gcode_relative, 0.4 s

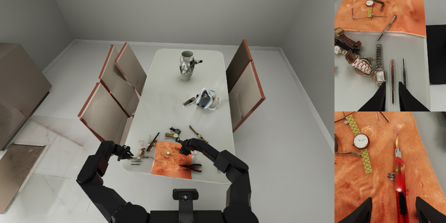R 525 -27 43, 20 43 -88, 91 -42 0, 53. L 455 340 83, -1 -73 -68, -100 3 -1, 16. Camera -53 43 1200, 64 3 -77, 1 -100 -3

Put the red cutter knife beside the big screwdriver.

T1 G91 G1 X2.4 Y-10.3 Z-14.8 A0.0 B0.1 C0.8 S40.2
T2 G91 G1 X0.0 Y0.0 Z0.0 A0.0 B0.0 C0.0 S16.7
